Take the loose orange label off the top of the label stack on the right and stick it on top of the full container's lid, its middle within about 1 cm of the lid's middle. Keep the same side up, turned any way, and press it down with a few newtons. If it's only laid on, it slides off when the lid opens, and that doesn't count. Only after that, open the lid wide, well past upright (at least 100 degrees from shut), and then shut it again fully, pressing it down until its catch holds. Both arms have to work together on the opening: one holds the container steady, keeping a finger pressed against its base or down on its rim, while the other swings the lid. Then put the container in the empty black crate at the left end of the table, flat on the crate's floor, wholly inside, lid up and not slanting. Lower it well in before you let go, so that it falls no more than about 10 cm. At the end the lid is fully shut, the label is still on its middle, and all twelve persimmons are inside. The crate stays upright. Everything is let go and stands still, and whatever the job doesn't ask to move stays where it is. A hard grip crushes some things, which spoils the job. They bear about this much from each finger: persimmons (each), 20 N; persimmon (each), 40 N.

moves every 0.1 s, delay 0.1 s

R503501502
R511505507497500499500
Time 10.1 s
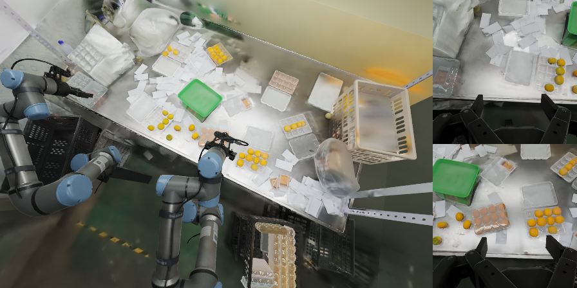C573 R509704308518587546592502461088 L316710389520590540592497461087

R525511514494499497500
R541518520491499496500
R557526522489498496500
R572537521487498497500
R586548516485498499500
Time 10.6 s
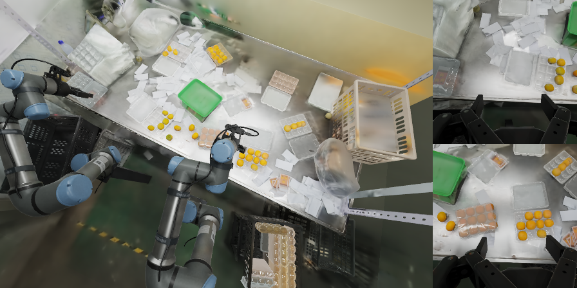C573 R526711315521591535592493463088 L316710389520590540592497461087

R599561507484497500500
R609572494484497502500
R614584477485496504500
R613592461487497507500
R607598446489496508500
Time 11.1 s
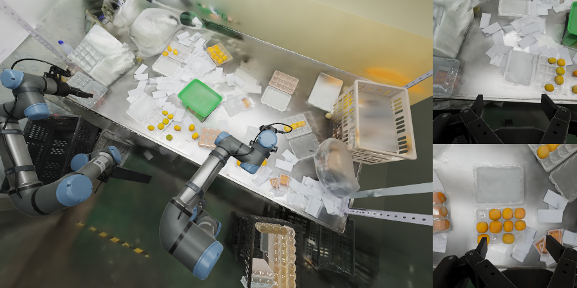C573 R573743314518598513594487470088 L316710389520590540592497461087

R596599435491496509500
R581597428493496509500
R565589428495497509500
R548577435497498507500
R533559448498499505500
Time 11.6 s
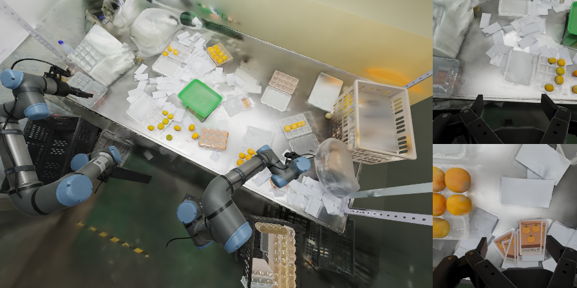C573 R612786284504600501597496476088 L316710389520590540592497461087

R518537467499499503500
R508516485
R502504497
hold
hold
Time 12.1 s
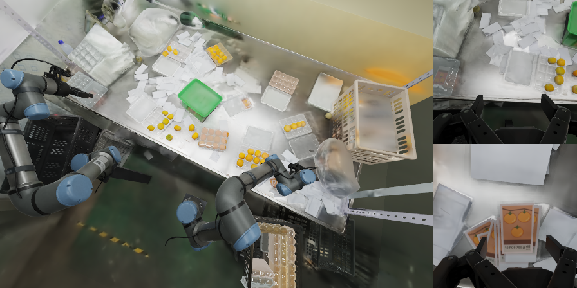C573 R619798273500600500597500478088 L316710389520590540592497461087

hold
R501503501500500500493
R502506501500501500493
R503507501500501500493
R502505501
R502504501500500500493
R501505501500500501493
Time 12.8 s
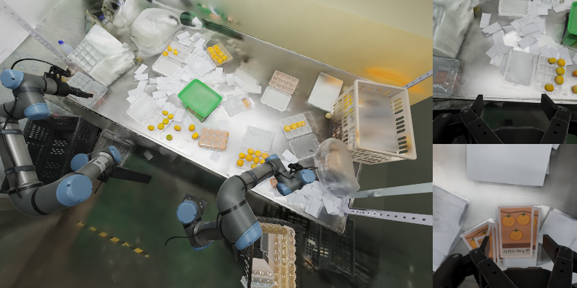C573 R620800273500600500597500477080 L316710389520590540592497461087

R501505501500500501494
R501505500
R501504500
R501504500
R501503500
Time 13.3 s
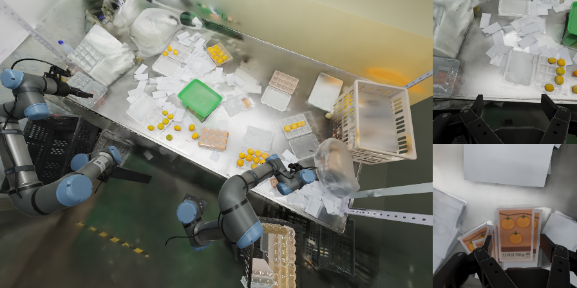C573 R620802274499600500597501477074 L316710389520590540592497461087

R501503500
R500503500
R500503500
R500503500
R500504499
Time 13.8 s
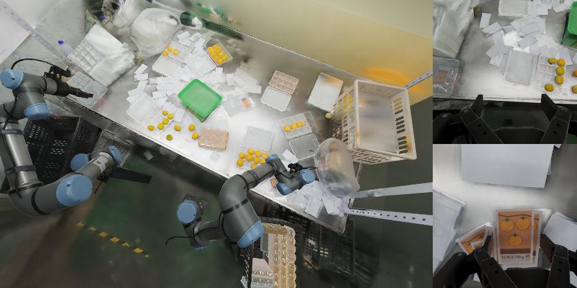C573 R621804274500600500597500477074 L316710389520590540592497461087

R500503499
R500503499
R499503500
R499504500
R499504499
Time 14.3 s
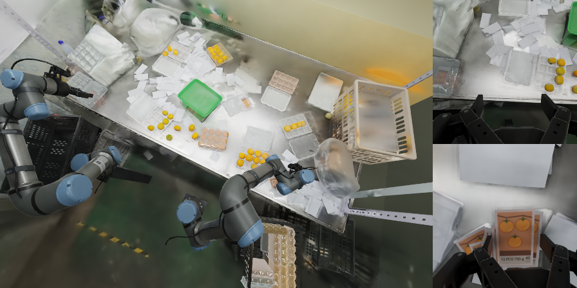C573 R621805274500600500597500477074 L316710389520590540592497461087

R499504500
R499503500
hold
hold
hold
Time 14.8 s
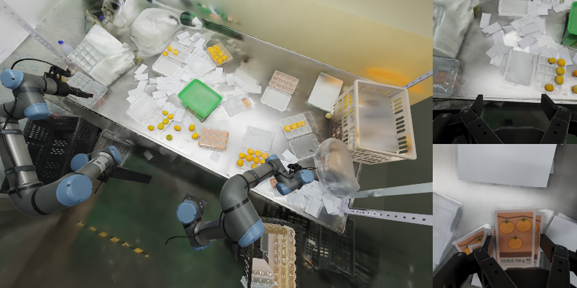C573 R620806274499600500597501477074 L316710389520590540592497461087

hold
hold
R500500500500500500489
R500500500500500500489
R500500500500500500490
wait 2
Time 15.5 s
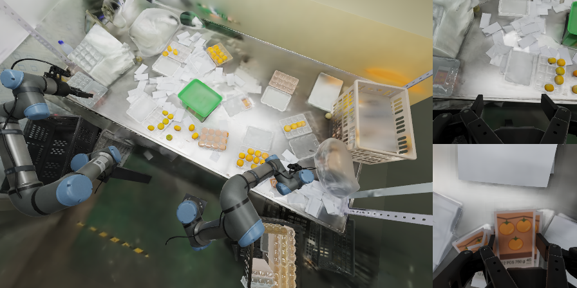C573 R620806274500600500597501477063 L316710389520590540592497461087

hold
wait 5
R500500500500500500491
R500499500500500500491
R500499500500500500491
hold
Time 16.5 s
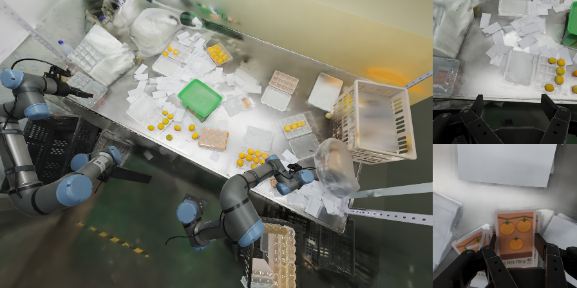C573 R621806274500600500597500477059 L316710389520590540592497461087

hold
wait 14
R500495500
R500490500
R493477503
R487465507500498499490
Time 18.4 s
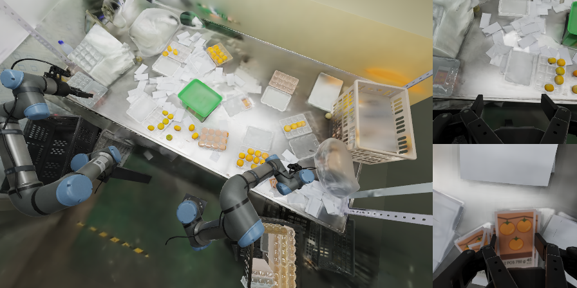C573 R620803274499600500597501477059 L316710389520590540592497461087

R479457510500497499490
R478456510500496499490
R476455510500497499490
R477455510500497499490
R485470507
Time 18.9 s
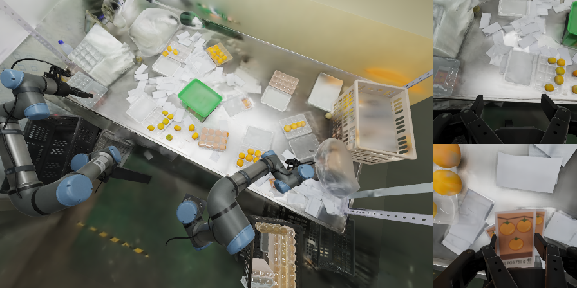C573 R610786278499600499598500481059 L316710389520590540592497461087

R495486503
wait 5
R497499506
R487500523
R471501547
R453503569
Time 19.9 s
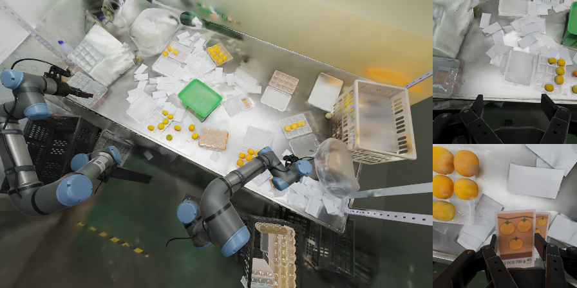C573 R605781284500600500598500482059 L316710389520590540592497461087

R436503584
R419504592
R404504593
R392506588
R383506579
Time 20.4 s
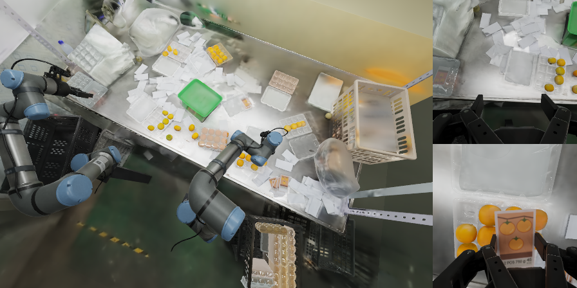C573 R571783322500600500598500482059 L316710389520590540592497461087

R379506567
R379506552
R386506538
R398506525
R415505516
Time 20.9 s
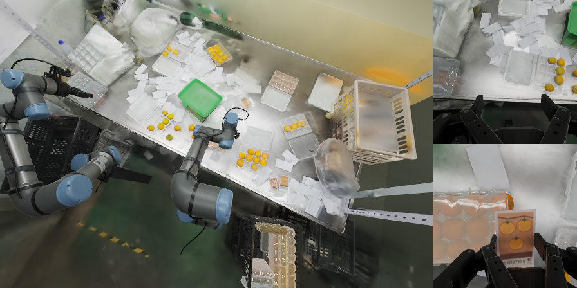C573 R517785348500600500598500482059 L316710389520590540592497461087

R436504508
R460502503
R483501500
R496501500
hold
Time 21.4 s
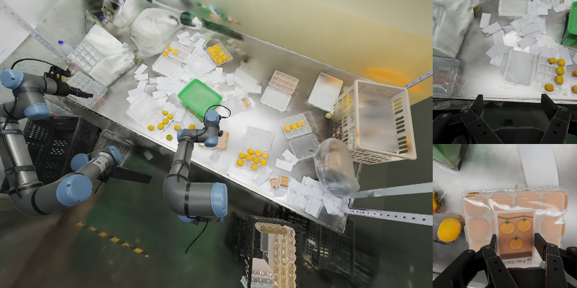C573 R495786351500600500598500482059 L316710389520590540592497461087

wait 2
R500504499
R500507499
R501509499
R501508499
R501507499
R501507499
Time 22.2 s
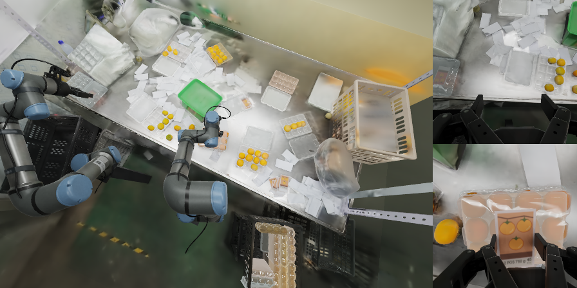C573 R495789351500600500598500482059 L316710389520590540592497461087

R501506499
R501506499
R500505499
R500505499
R500505499
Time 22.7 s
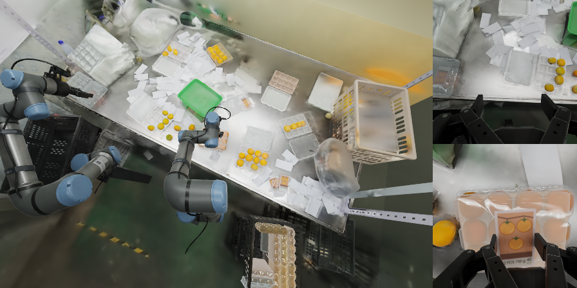C573 R495791351500600500598500482059 L316710389520590540592497461087

R500505500
R500504500
R500504499
R500503499
R500502499500500500514
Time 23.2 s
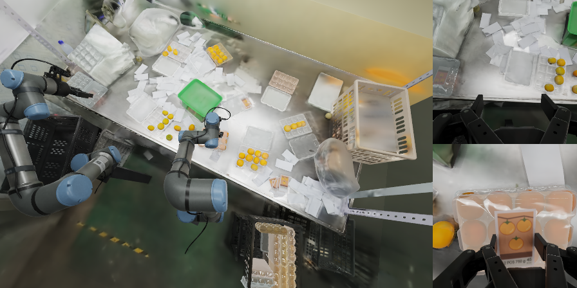C573 R495793351500600500598500482059 L316710389520590540592497461087

R500501500500500500508
R500497500500500500508
R500494500
R500494500
R500496500
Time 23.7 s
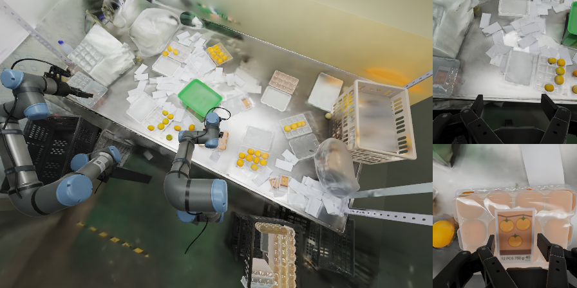C573 R495792351500600500598500482066 L316710389520590540592497461087

hold
hold
hold
R500499500501500500487
R500499500501500500487
R500500500500500500474
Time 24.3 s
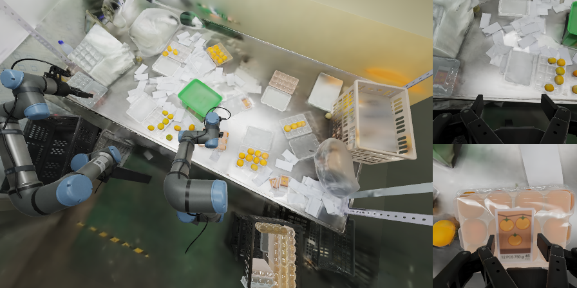C573 R495791351500600501598500482055 L316710389520590540592497461087

R500500500500500500486
R500500500500500500474
R500500499500500500486
R500501499500500500487
R500502500
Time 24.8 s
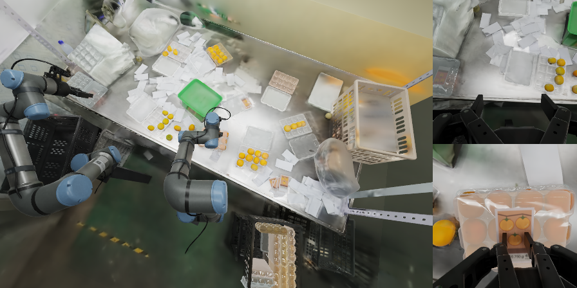C573 R495791351500600500598500482028 L316710389520590540592497461087

hold
R500502500
R500503500
R500503500
R500503499
R500502499
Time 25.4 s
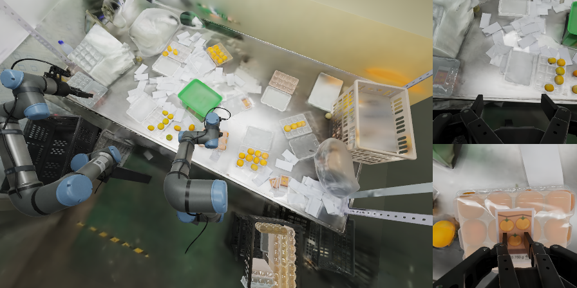C573 R495792351500600501598500482027 L316710389520590540592497461087

R500502499
R500502499
R500502499
R500502499
R500502499
R500502499
R500502499
R500502499
R500502499
R500502499
R501494498499502500500
R503487497499504500500
R511482493500512500500
R517483491501518500500
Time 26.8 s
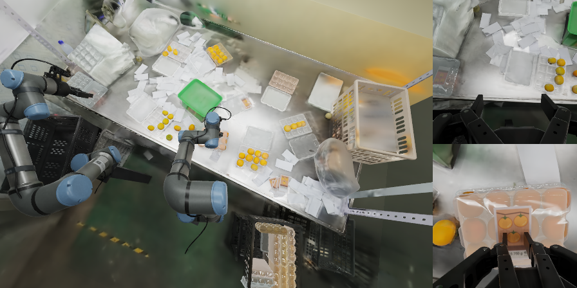C573 R496789350500600500598500479027 L316710389520590540592497461087

R521484489500523500500
R521485488500522500500
R521484489500522500500
R521484489501522500500
R521485489500523500500
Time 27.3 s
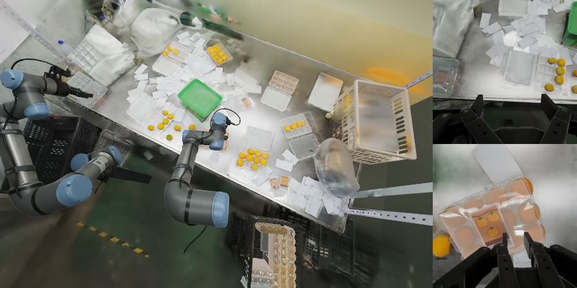C573 R505782345500600500585500447027 L316710389520590540592497461087

R521484489500522500500
R521484489500522500500
R521484489500522500500
R513490493500514500500
R506495497500506500500
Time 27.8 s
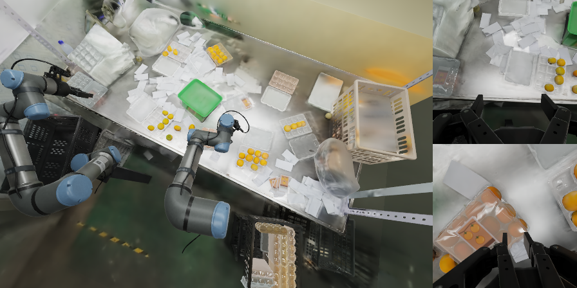C573 R515775340500600500562500422027 L316710389520590540592497461087

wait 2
L502500502500502500500
L507501507501506501500
L515503514502513503500
L524505521503520505500
L534508527504527506500
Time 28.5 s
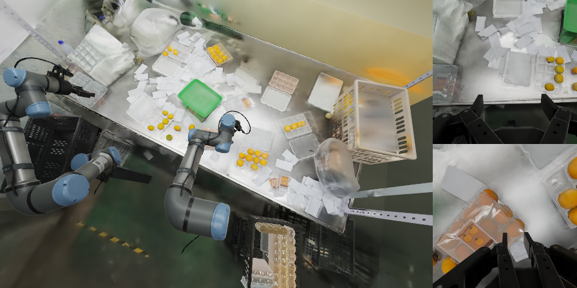C573 R515775340500600500560500420027 L321711393522589539586501449087

L546512531506533507500
L559516533507538508500
L572521533508543508500
L584527529509546508500
L597534522511549508500
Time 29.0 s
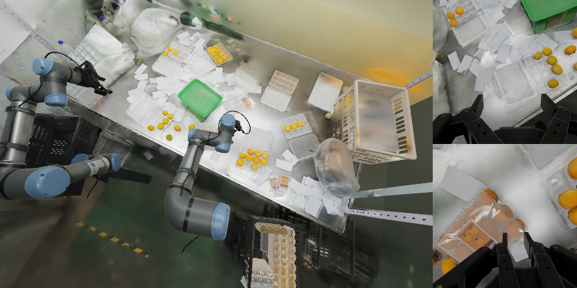C573 R515775340500600500560500420027 L345718406532589532546515413087

L609540512512551508500
L618545500513552507500
L624551486514553506500
L627556470514552504500
L626560455514552504500
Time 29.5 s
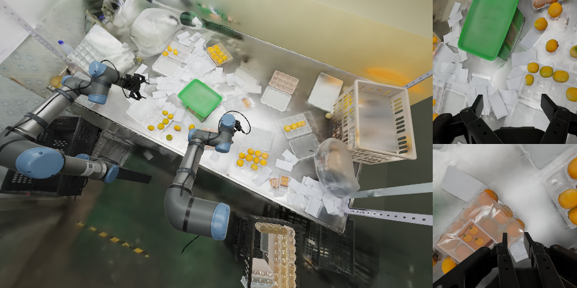C573 R515775340500600500560500420027 L397738408544588519467535413087

L620562441514550503500
L611563430514548502500
L600563422513544500500
L587560419512541499500
L572555419511537499500
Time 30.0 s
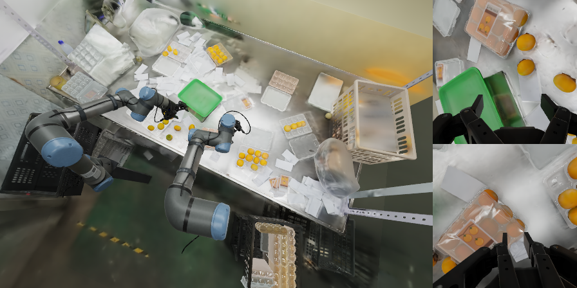C573 R515775340500600500560500420027 L449766379549587502417547469087

L557549425509531499500
L544541436507525499500
L531531451505518499500
L518518470503512499500
L507508487502505499500
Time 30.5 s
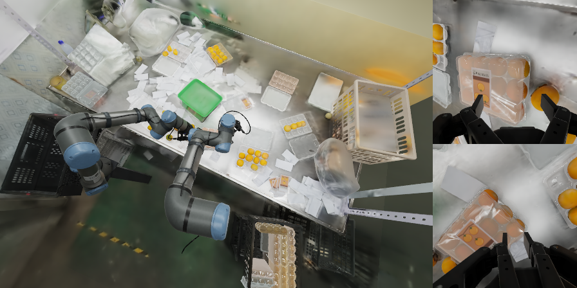C573 R515775340500600500560500420027 L471785349549587492414550512087

L502502497
hold
hold
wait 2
R502505499500507502500 L501504500
R505509497499514504500 L502506499
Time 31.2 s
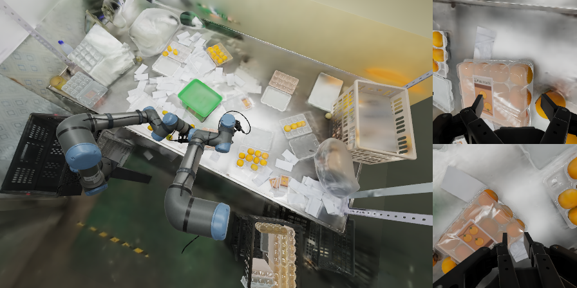C573 R516775340500600500559500419027 L472786347549586492415550515087

R507514496499519506500 L503507499
R507514496498518506500 L504506499
R507514496499518506500 L504507499
R506514496498519506500 L504507499499499500500
R507514496498519506505 L503507499
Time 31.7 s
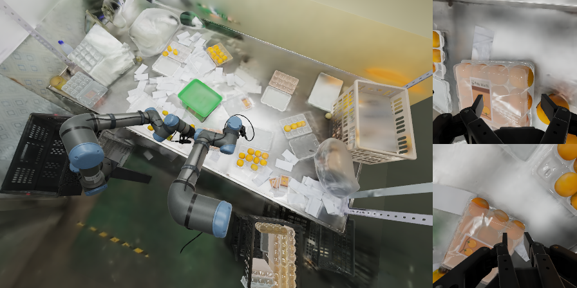C573 R519780338491600500535503406027 L474789347549587491415550515087

R506515496498519506505 L504506500
R507514496499518505506 L504506499
R506514496499519505500 L504506499
R507514496498519506500 L504507499
R506514496498519506500 L504507499
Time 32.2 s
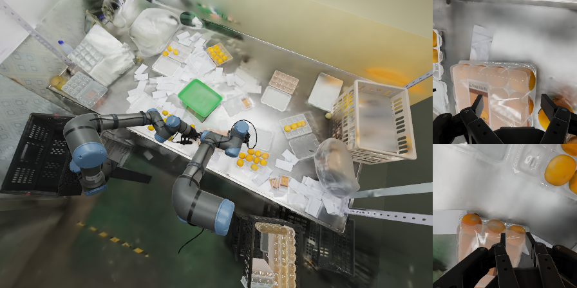C573 R522786336482598502502502400033 L475793346549587491415550514087

R506515496498517506500 L504506499
R504515497499515506500 L503505499
R502516498499509506505 L504504500
R500516499500504505505 L504504500
R500511499500500503505 L503502500
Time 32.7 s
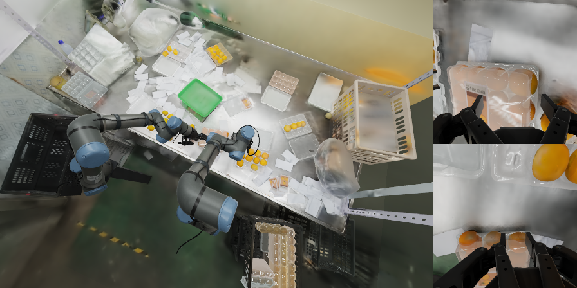C573 R524792336475597505482500402035 L477795346549587491415550514087

R500510499501500502500 L502502500
R499511499500500503500 L503501500
R498512500500500503500 L503501500
R499511500500500503500 L503501500
R499509500500500502500 L502501500
